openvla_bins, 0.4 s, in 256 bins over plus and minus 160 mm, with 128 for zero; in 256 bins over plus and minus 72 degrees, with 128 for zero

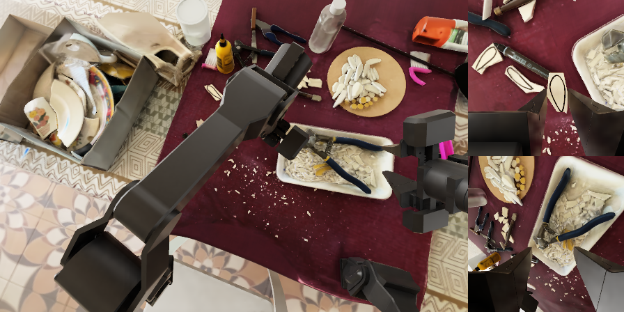R 282 10 414, -15 -26 95, 21 93 29, 46. L 72 -67 529, 20 3 98, 77 61 -17, 20. Camera 587, -4 -19 -98

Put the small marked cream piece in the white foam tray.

128 151 163 103 113 176 105 166 162 122 134 144 172 45
